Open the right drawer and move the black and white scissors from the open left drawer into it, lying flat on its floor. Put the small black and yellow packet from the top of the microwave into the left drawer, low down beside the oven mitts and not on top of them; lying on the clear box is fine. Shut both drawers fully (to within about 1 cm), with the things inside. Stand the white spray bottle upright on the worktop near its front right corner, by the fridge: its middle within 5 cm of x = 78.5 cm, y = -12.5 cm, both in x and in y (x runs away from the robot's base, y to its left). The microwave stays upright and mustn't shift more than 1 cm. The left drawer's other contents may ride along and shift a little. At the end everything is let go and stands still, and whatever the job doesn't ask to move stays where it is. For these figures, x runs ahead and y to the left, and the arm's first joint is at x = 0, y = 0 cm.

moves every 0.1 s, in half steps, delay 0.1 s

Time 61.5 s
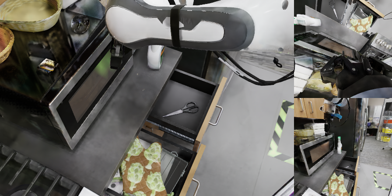C555 R474650386480598504494503400052e581572309

R412486504496516500500
R402484502496516500500
R416488504498514500500
R412492504498514500500
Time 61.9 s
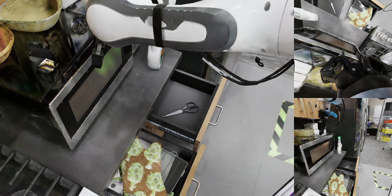C555 R463647384478597504490502400052e575574311

R406496505498514500500
R400496504496514500500
R412498506496512498500
R420502507498512498500
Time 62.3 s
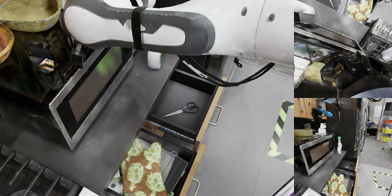C555 R452645382476597504487501401052e569578313

R429502510498512498500
R435502510498512498500
R442502507498510498500
R449504508498510498500
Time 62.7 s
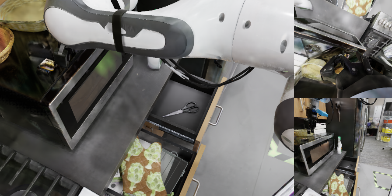C555 R443645382475597505486501401052e562583315

R457504507498510498500
R462504506498510498500
R464504506498508498500
R466504506498508498500
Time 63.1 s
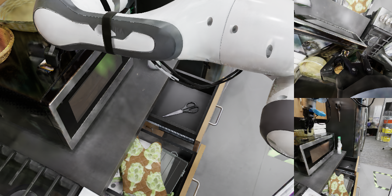C555 R438644382474596505485501401052e559586316

R466506506498508498500
R472508505498510498500
R479508507498510498500
R485508506498508496500
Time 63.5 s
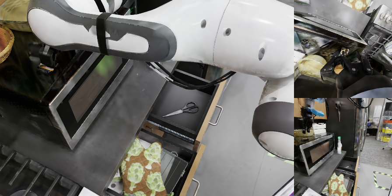C555 R436644382474596505484501401052e557587317

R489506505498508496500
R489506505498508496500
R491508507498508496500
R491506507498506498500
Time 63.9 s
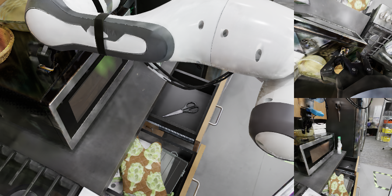C555 R435644381474597505483500401052e556588317

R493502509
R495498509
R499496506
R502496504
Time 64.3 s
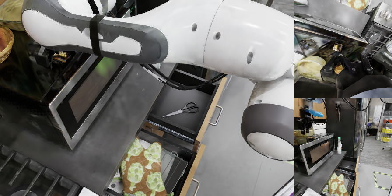C555 R434646382475597505481500402052e554590318

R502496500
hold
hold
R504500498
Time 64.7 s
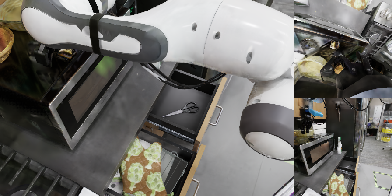C555 R433645383475597505480500402052e554591318

R504500498
R504500498
R504502498
R504500498
R504502498
R504502498
R512506519500512500514
R521508542500524500514
R530512567502538500512
R534514583502546502500
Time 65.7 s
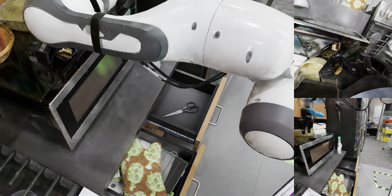C555 R435646386476597505474499403064e554591319

R524510564502536502500
R510526553504530502500
R499536542504524502500
R492542537504520502500
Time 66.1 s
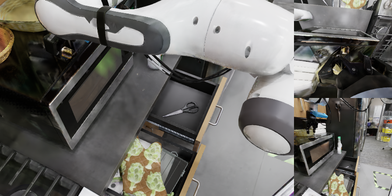C555 R441648394478597509458498409066e554591320

R488546532506514501500
R485542526506508501500
R484536520506504501500
R484530518506504501500
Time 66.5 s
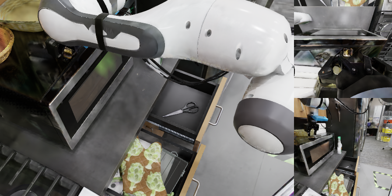C555 R440654397478597510452498412066e553592321

R486524516506502501500
R486522516506502501500
R486522516506502501500
R486522514506502503500
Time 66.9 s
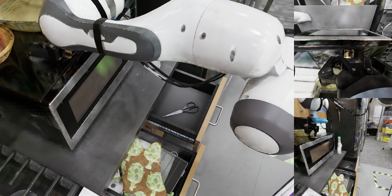C555 R440657398479597510452499412066e552594321

R486520514506502503500
R487514512
R487508510
R489504509
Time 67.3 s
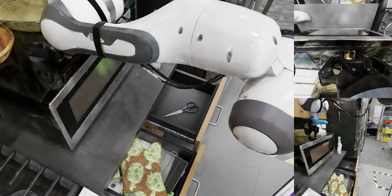C555 R439660398478597511452499412066e552594322

R489504507
R491504507
R493504505
R496502502
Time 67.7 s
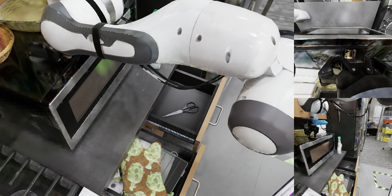C555 R438660399477597512451499413066e552594322

hold
hold
hold
hold
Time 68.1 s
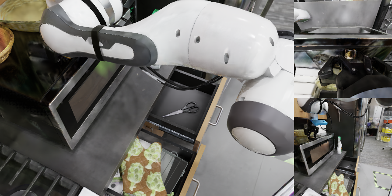C555 R438660399478597513451500413066e551595322

hold
R500498500498500500460
R500498500498500500460
R500498500498500500460
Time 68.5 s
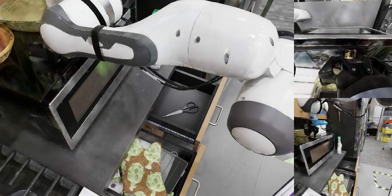C555 R438660399478597513451501413059e551595322

R500498500498500500460
R500500500498500498460
R502502500498500498460
R502502500498500498460
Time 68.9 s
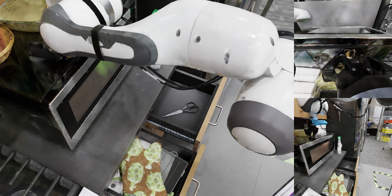C555 R438660400477597513451500413044e551595322

R502502500498500498460
hold
hold
hold
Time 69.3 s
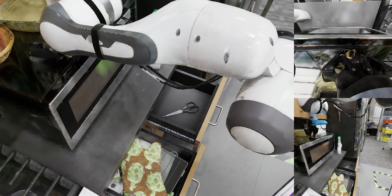C555 R438660400478597512451500413044e551595322

hold
R507464493
R517426488
R515430490
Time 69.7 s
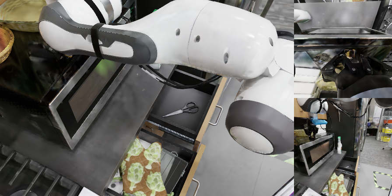C555 R438659399478597512451500413044e551595322

R515446492
R513472494
R512492497
R510498497
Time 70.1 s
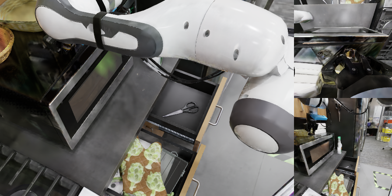C555 R439651399478597512451499413044e552594322

R510498497
R510498497
R510498497
R508498497
R506498497
hold
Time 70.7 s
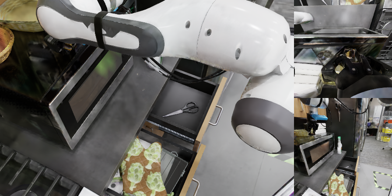C555 R440651398478597512451499413043e553593322

hold
hold
R494502501
R494500503
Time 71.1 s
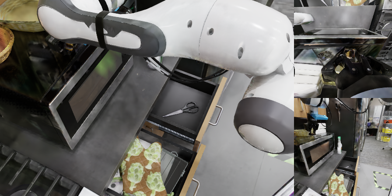C555 R440651398479597511451500413043e553592321

R495500505
R496500504
R496500504
R496500504
R498502504
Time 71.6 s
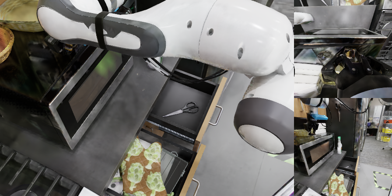C555 R440651398478597512451500413043e554592321

R498502504
hold
R528502495502496500490
R557500485502492498490
R568498478500490498490
R587492466498486496490
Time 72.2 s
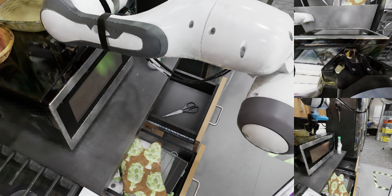C555 R442652399478597513451501413043e555590320

R600490458498484496490
R609492455498482496490
R590496459498484498490
R590504457500482498490
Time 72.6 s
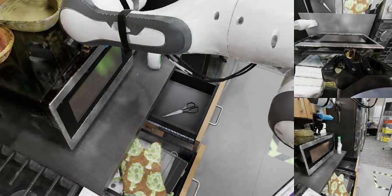C555 R454651395480597511455501411043e564582316

R591512455500480498490
R599520452500480496490
R582516458500482498490
R580522458500482498490
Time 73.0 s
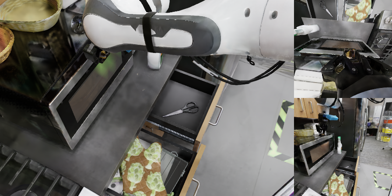C555 R465653391481598510460501408043e573576312

R580530458500480498490
R585538456500480498490
R568530464500482498490
R566538462500482498490
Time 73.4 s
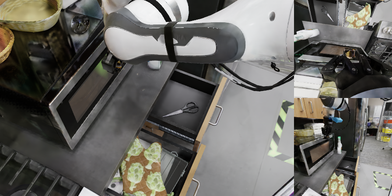C555 R475658386482598508465501406043e581572309

R562546462500482500490
R566558460500480498490
R553546468500482500490
R551548470500484500490
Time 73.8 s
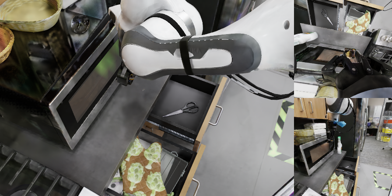C555 R484666381483598506471501404043e586570306

R549552470500482500490
R551564468500482498490
R541550473500484500490
R541552473500484500490
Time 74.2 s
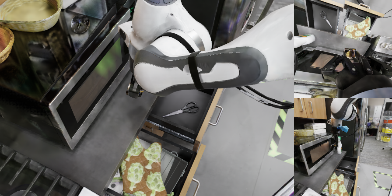C555 R490675377485599505477501403043e589569305

R541554471500484500490
R544564467500482500490
R535550472498486500490
R535552470498486500490
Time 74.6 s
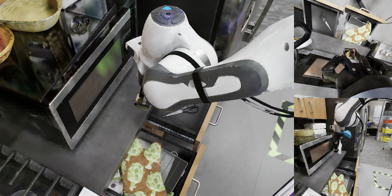C555 R496686373486599505482502402043e589569305

R535554470498484502490
R538564465498482502490
R531550470498486502490
R531554470498486500490
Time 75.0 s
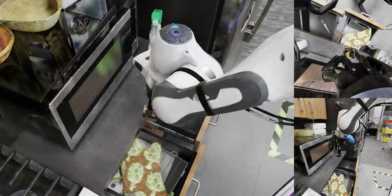C555 R502695369487599504487502401043e589569305

R531558470498486500490
R532570466496484500490
R525558473496486502490
R525564475498486500490
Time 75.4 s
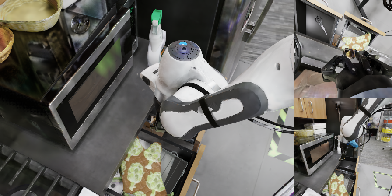C555 R507704365488599503493502400043e588569305

R527566475498486500490
R531576470498484500490
R523562477498488500490
R526564479500488500490
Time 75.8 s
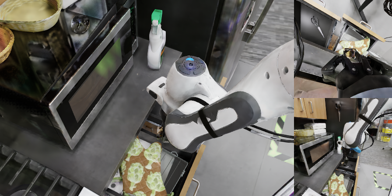C555 R513714360489599501498501400043e585570306

R526568479500486500490
R531578474498484498490
R524564481498488498490
R522570485500488498490
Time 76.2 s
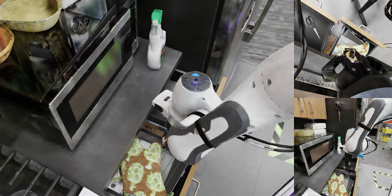C555 R517724356490600500503501400043e580572308

R521574489500488500490
R525586487500488500490
R521572489498490500490
R515578494498492500490
